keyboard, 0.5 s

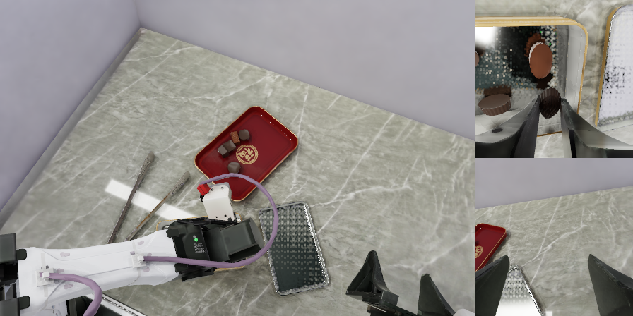R 251 541 42, 37 0 93, 92 18 -36, 89. L -23 728 100, 16 92 37, 97 -21 11, 25. Camera 773, -1 92 40, 100 1 0

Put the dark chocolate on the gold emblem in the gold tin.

L> a3 f6 s1 j1 z15
